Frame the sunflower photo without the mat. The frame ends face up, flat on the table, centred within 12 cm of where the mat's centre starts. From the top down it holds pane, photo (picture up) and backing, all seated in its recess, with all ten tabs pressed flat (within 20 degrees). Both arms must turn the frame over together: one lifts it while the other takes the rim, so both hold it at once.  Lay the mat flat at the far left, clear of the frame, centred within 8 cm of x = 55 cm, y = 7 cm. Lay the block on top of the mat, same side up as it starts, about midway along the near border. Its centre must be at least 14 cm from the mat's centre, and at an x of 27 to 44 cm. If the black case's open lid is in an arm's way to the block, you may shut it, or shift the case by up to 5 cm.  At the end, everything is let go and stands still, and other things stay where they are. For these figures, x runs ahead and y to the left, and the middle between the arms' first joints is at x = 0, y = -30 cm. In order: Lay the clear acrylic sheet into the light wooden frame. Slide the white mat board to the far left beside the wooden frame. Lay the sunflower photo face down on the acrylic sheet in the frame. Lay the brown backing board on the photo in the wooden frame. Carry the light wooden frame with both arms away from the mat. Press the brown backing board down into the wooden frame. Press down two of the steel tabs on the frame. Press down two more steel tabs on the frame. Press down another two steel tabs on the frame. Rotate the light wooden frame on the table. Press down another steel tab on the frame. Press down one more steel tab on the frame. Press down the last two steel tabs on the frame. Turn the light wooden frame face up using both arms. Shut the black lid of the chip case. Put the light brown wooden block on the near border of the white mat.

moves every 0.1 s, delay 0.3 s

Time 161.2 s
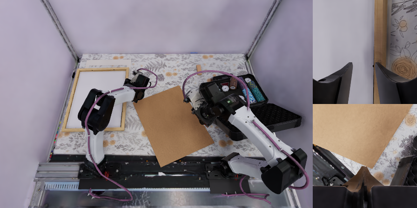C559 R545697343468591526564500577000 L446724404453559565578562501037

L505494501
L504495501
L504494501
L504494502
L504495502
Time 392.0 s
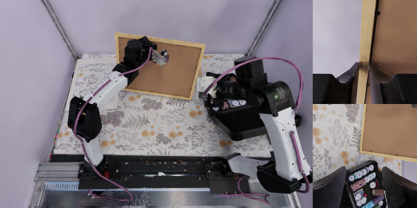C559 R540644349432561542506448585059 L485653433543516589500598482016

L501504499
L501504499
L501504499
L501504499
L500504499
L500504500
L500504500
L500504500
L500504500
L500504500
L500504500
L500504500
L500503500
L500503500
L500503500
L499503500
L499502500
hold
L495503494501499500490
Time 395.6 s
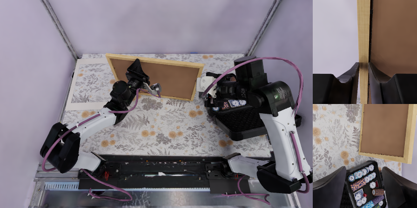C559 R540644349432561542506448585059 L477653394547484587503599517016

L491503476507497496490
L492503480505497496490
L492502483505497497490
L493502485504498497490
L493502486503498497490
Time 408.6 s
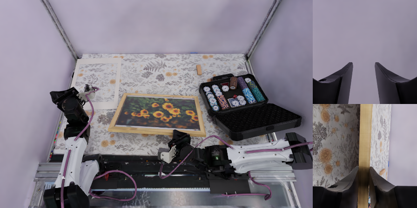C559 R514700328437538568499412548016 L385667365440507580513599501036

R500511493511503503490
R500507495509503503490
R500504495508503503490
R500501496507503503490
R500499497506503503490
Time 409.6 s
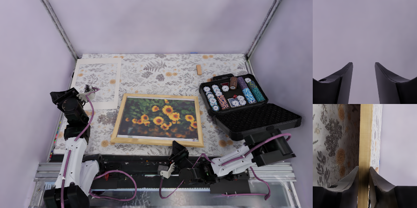C559 R513714322438525574498405531016 L385668365440507580513599501036

R499491499503503504490
R500489499503502504490
R499489499503503503490
R499489499502503503490
R498489499502503503490
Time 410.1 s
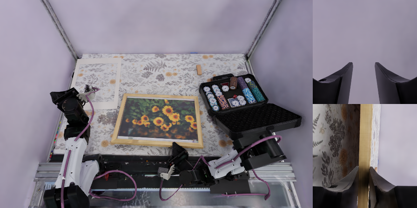C559 R513716322438523575498404528016 L385668365440507580513599501036

R498489499502503503490
R498490499502502503490
R498491500501502503490
R498493500
R498494500
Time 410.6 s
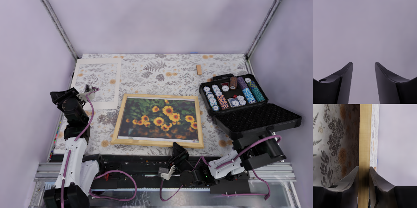C559 R514715322438522576499404527016 L385668365440507580513599501036

R498496500
R499497500
hold
hold
hold
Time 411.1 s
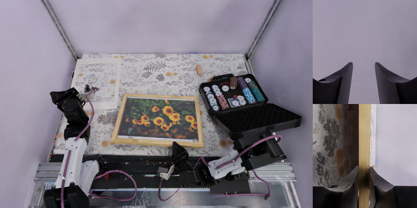C559 R513714322439520577501403526015 L385668365440507580513599501036

hold
hold
R499508500499499500514
R499515500498499500510
R499521500492499500525
R500526501486499500515
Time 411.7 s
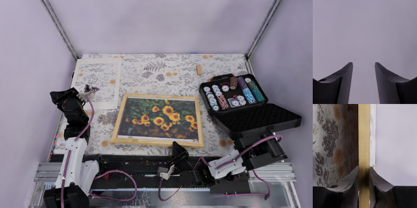C559 R513713322439520577501403526015 L385668365440507580513599501036

R501527502481499501526
R500528502479499501515
R499529502481499501515
R499530500483499500506
R499524497487499500500
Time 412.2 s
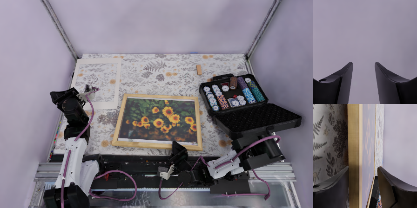C559 R513719322438528574502407537055 L385668365440507580513599501036

R499520495491499499500
R499515493494499499500
R499513493495499499500
R500511492496500499500
R500510490497499499500
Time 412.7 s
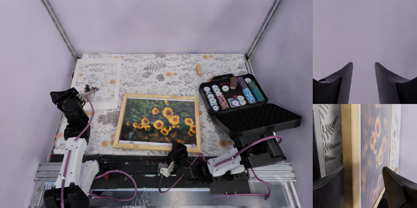C559 R513724322438536570503412547061 L385668365440507580513599501036

R500509489
R501508491
R504507492
R507505493
R512509493499502497500
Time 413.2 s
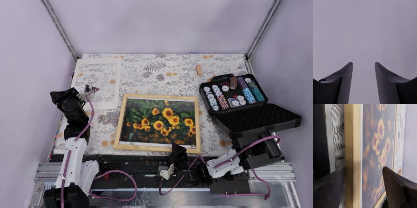C559 R513726318437538568502413550061 L385668365440507580513599501036

R515511494499502496500
R518500491499502496500
R520490489499502497500
R520476490499502497500
R522470495500503495500
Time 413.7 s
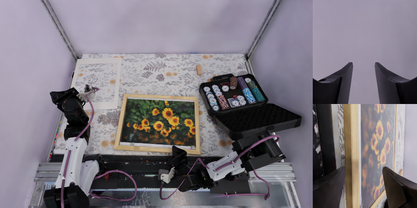C559 R513725315436536568504413550061 L385668365440507580513599501036

R523478502502504491500
R524479506504503488500
R523479509504503487500
R521481508504502488500
R519479509497504493500
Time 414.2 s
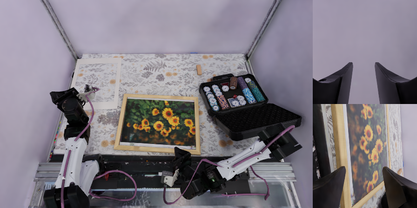C559 R514710310434534567510416553061 L385668365440507580513599501036

R520482512491507496500
R522486515485509498500
R522491516480510500500
R522498515478509499500 L511508504496499493463
R521503512477508499500 L522516509492497487463
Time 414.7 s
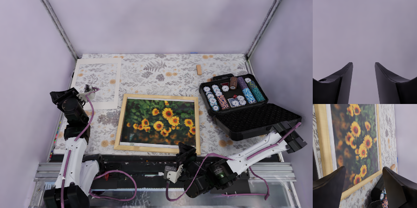C559 R518695312436536568515419557061 L385668365440507580513599501036

R518504510476507499500 L532522512488496481476
R517503508475506500500 L536520513488494478500
R515502506474506501500 L533523508487491477500
R514501504473505502500 L532527503486489476500
R513502502472505503500 L532526501487488476500
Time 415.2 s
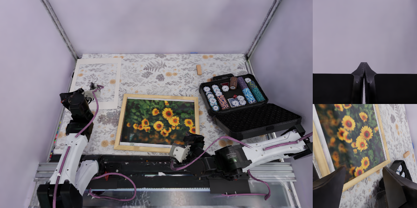C559 R524686321442544568533437570061 L394672370444521580525597491000

R512502501472504503500 L533525501487488476500
R511502500471503504500 L534526500486489477500
R509501498471503505500 L535526499486490477500
R507500497470502506500 L537526500486491476500
R505500495470501507500 L539526501486492475500
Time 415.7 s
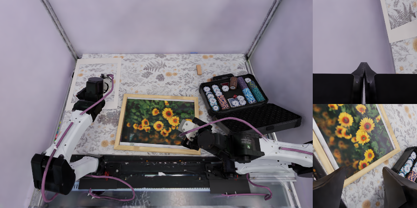C559 R531678328445554564550460577061 L407682377447550569551583479000

R505499495469501507500 L541525502485492475500
R506498495468500507500 L543525502485493475500
R510494496475503507500 L545525502485494475500
R513490497483506507500 L546526502485494475500
R507497492489503504500 L536518498488495481500
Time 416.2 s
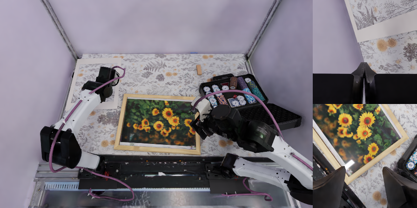C559 R538670334446561559566486574061 L419692381457573554573563473000

R510494495492505504500 L536518499489496483500
R516491501493509504500 L538518500489497484500
R516490503494510504500 L536514501491497486500
R517487505495511505500 L538518504490497486500
R516489505495510505500 L539520504490497485500
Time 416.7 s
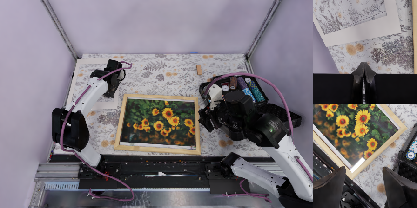C559 R545663337450561562575494566061 L431702385473587541586541471000

R515491506494510504500 L537517504491497486500
R517491508495511505500 L540519505490497485500
R516493508494510505500 L542519505490497485500
R514497507494509505500 L540516506491497486500
R519496508495511505500 L540520504489497485500
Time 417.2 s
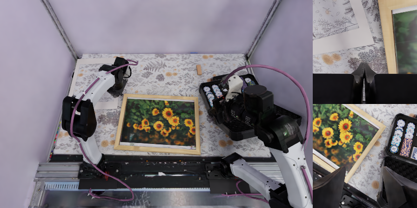C559 R555653341462554575588495548061 L442711389485594532593524471000

R520496508496511505500 L539523503488497483500
R514500507495507504500 L532516500490498486500
R518501508496509504500 L527520498492498490500
R521503508497510504500 L522522498496499494500
R514506507496506504500 L518515500498499496500
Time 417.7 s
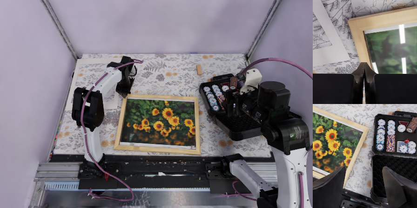C559 R567646345480550584597497525061 L453721394500598522596506473000

R516503508497507504500 L515510498499500497500
R512501508498505505500 L512505494497500498500
R514500509499506505500 L509502492497500499500
R509503509498503505500 L509501492497501499500
R505504511498501505500 L508501492497501499500
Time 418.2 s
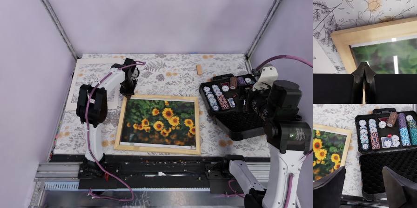C559 R577644346494548588600496509061 L456727396504598521597502475000

R503503512499500505500 L507501492497501499500
R505502512499500505500 L504501493497500500500
R505501512500500505500 L501501494
R503501512499499505500 L499501495
R501502513500498505500 L498500497
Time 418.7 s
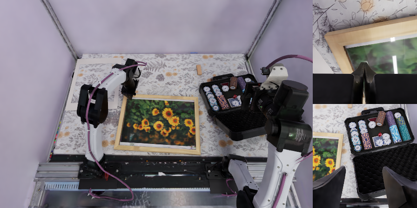C559 R583643346504547588600497497061 L459727395505598521597500474000

R501502513500498504500
R502503513500499504500
R500504512499498505500
R498505511498497505500 L500499502
R497507511498497505500 L500499503
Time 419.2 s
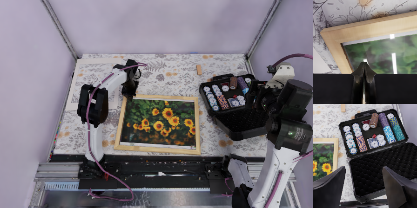C559 R587642347509545589600497491061 L458727393504598518597500475000

R495507511498496505500 L500499503
R495506510498495505500 L500499503
R495507510498496505500 L500498503
R495507509497496505500 L500498503
R495505507498496503500 L500498503
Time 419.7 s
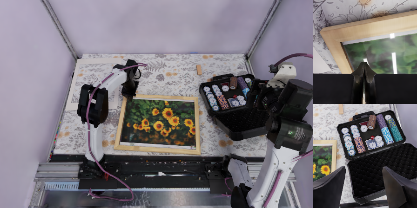C559 R587642347510544589599497490061 L458727393504598517597500475000

R496503503499497503500 L500499502
R496501500
R498501498
R499501498
R500501498
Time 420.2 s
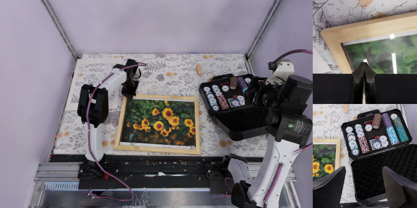C559 R586643350505547588600501494061 L458727394505598518597500475000

R501501498
R501502499
R501502499
R501502500
hold
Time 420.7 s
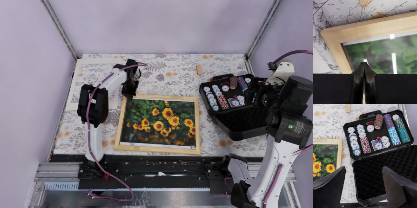C559 R586643350504546589600502495061 L458727394505598518597500475000

hold
L496508501
L492516502
L492518501
L492519498
L493517496
L493514497
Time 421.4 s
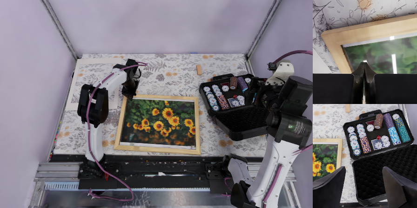C559 R586643350504546589600502495061 L459728395505598520597500474000

L491520491
L489525486
L489525485
L488526483
L487530480495500502500
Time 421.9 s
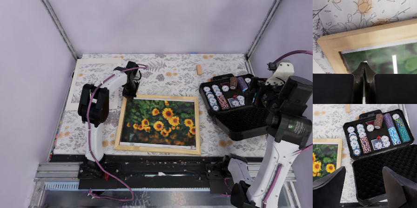C559 R586643350504546589600502495061 L459732394506598521597500474000

L487533478494500502500
L486536477493500502500
L486536477492500503500
L485538475490500503500
L485541474489500504500
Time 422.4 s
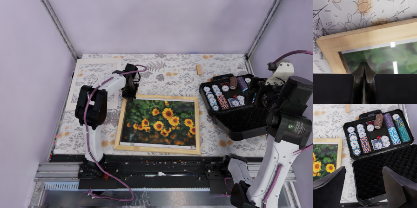C559 R586643350504546589600502495061 L459732394508596527597499474000

L484543472489500504500
L484545471489500504500
L484545471488500504500
L484544472488500504500
L484545472487500505500
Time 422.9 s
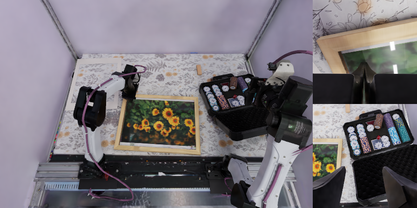C559 R586643350504546589600502495061 L459732394509595530597499474000

L484545471486500505500
L484544472486500505500
L484545471486500505500
L484545471486500505500
L484545471486500505500
L484545471486500505500
L484545471486500505500
L484545471486500505500
L484545471486500505500
L484545471486500505500
L484545471486500505500
L484545471486500505500
L486534478486500505500
L489522485486500505500
L491511492486500505500
L493500499487500504500
L497489497490500503500
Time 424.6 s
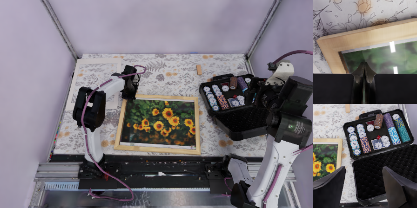C559 R586643350504546589600502495061 L459732395509595529597499474000

L500479494493499502500
L499480489495499502500
L497486489496499501500
L497493489497499501500
L497494491
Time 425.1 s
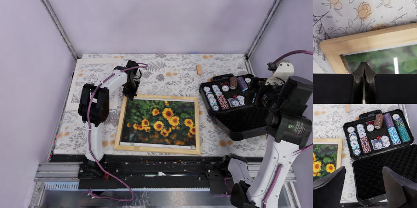C559 R586643350504546589600502495061 L459729397506598521596500474000

L498494493
L498494494
L499494495
L499494496
L500494497
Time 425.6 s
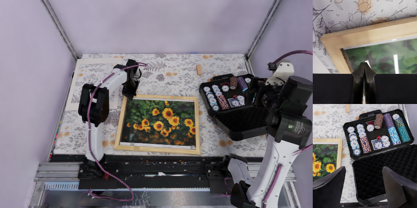C559 R586643350504546589600502495061 L459729395505598518596500474000

L500495498
L500496499
hold
L500503498
L500504498
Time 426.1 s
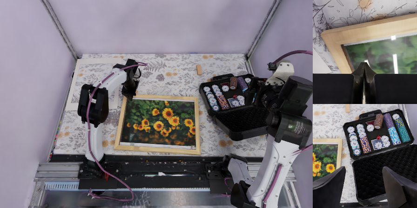C559 R586643350504546589600502495061 L459726394505598519597500475000

L500503499
hold
hold
hold
hold
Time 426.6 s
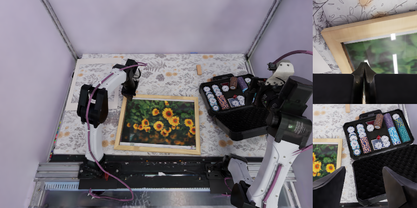C559 R586643350504546589600502495061 L458727394505598518597500475000

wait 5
L509493499503506499540
L518485497507511498540
L525478495510515497540
L529470495513518497529
L530465499516519496524
L530465501516520495514
L529470500515520495500
L530473498514520496500
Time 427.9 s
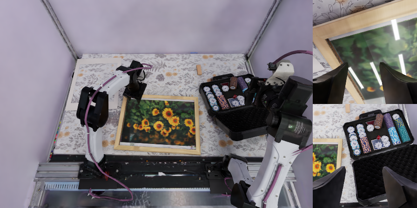C559 R586643350504546589600502495061 L467721390510596524592501461065

L532476495515520495500
L535477493516521494500
L537479491518521493500
L538478492519522492500
L540479492520522491500
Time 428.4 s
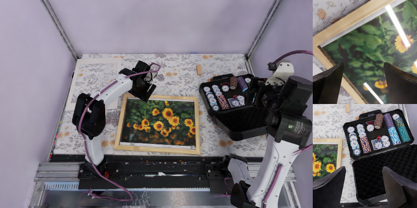C559 R586643350504546589600502495061 L477713386520592534581505442065

L541478493520522491500
L543478493520521490500
L543477494520521490500
L544476493520521490500
L544476493520521490500
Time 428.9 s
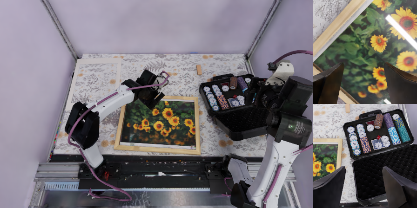C559 R586643350504546589600502495061 L490709379535584542565511425065

L544475492520522490500
L544474491520522490500
L544475489520522490500
L545476488521522490500
L546479485522520488500
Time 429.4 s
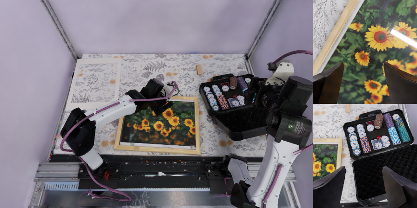C559 R586643350504546589600502495061 L504705372551573545546521414065

L547481484522519487500
L548482482523517485500
L549481483523516484500
L537479492519511486500
L537479492519510486500
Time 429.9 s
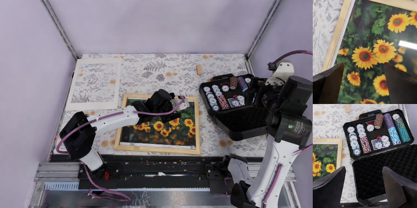C559 R586643350504546589600502495061 L518705362567561542525534410065

L538483492520510486500
L531488494517508489500
L534494489517509489500
L536495489518510489500
L530494493516507490500
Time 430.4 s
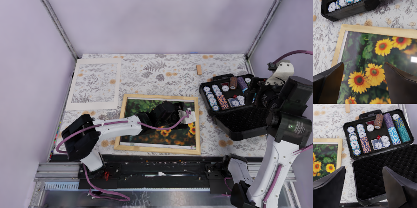C559 R586643350504546589600502495061 L531702354581545539515547413065

L533495488517509489500
L535492486518509488500
L529490491515507489500
L533494488516509489500
L535493488517510488500
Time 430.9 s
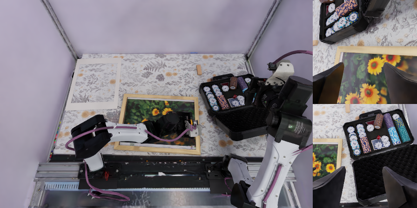C559 R586643350504546589600502495061 L542704346589532533508559420065

L530492492515508489500
L533494491514507488500
L535487492512506486500
L538483493512505484500
L531481496509504486500
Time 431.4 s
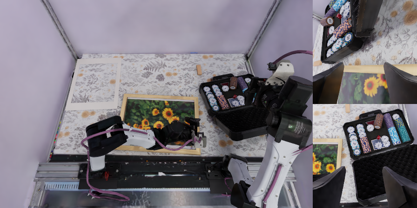C559 R586643350504546589600502495061 L550709341592526528503568427065

L527480498509503487500
L524479501508502487500
L525480501508502487500
L522486500507502489500
L519487499506502490500
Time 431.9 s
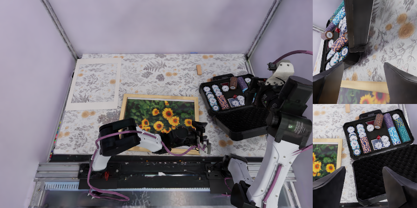C559 R586643350504546589600502495061 L558710339595516525505573431065

L518485500506502491500
L518484500506502490500
L518485500506502491500
L516487499505502491500
L513488500505502493500
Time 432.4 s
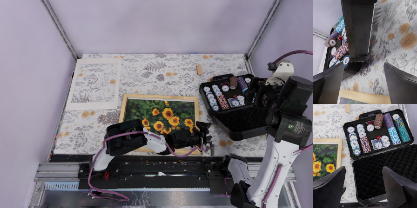C559 R586643350504546589600502495061 L563710338596511524507575434065

L510487500504501493500
L509486501504501493500
L508486501504501493500
L508487501503501493500
L507489501503501494500
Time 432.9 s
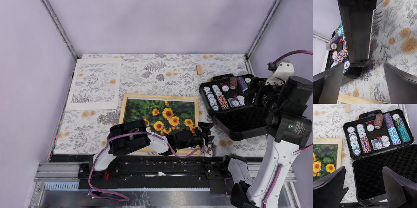C559 R586643350504546589600502495061 L565710338597509523508575435065

L504492500502501496500
L502495499
L501497500
L500499500
hold
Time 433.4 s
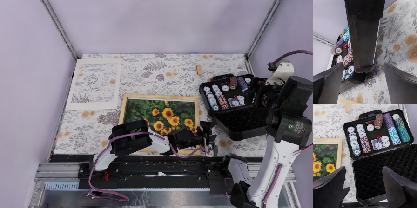C559 R586643350504546589600502495061 L567707338597503523512577437065

L499502500
L499502500
L499502500
hold
L499502500
hold
L499502501
hold
L499502500
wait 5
L514502503
L529503506
L528502506
L525504505
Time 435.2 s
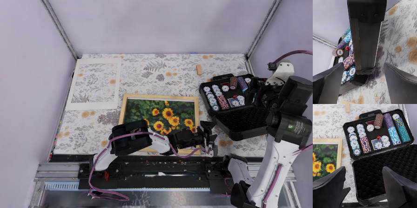C559 R586643350504546589600502495061 L568707338598503522512577437065

L516508503
L519505503
L521503504
L515502503498500501494
L508501503496500500494
